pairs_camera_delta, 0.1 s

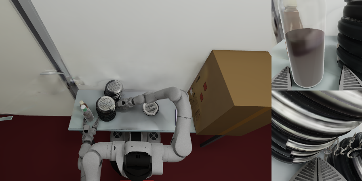R -192 146 1405, -73 24 64, -17 -97 16, 0. L -384 244 1339, -8 -61 79, 100 -4 6, 112. Camera 1295, 3 -53 -85

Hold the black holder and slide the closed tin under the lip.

R: position x=+0 y=+4 z=-5 rotation rx=+0.0 ry=-0.2 rz=-0.1 | L: position x=+5 y=+2 z=-1 rotation rx=+0.1 ry=+0.2 rz=+0.2 grip=+1
